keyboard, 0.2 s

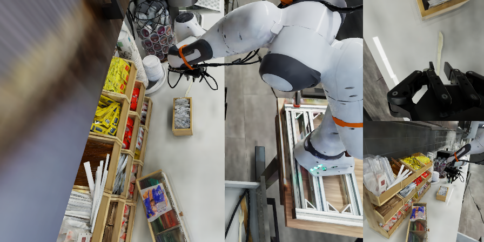R -54 852 676, -1 100 -2, -94 0 35, 28. Camera 932, -11 88 46, 99 12 0

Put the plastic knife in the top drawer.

> r1 s1 x1
